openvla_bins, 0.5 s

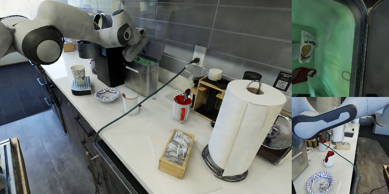R -30 -261 996, 38 55 74, 56 -78 28, 53. Camera 542, 2 -85 -53

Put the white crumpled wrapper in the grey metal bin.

175 93 80 162 136 84 255
